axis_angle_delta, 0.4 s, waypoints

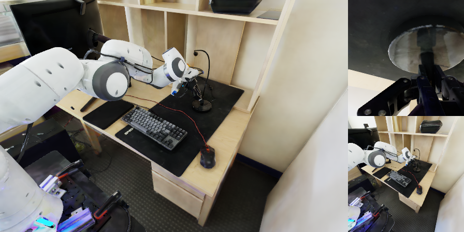R 860 -123 60, 28 -51 -82, 87 50 -1, 17. Camera 67 -469 631, 64 44 -63, 57 -82 1

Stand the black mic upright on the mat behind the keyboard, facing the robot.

position: -5.8 -5.4 2.8; rotation: -0.01 -0.06 1.00 17.8; gripper: 0.0
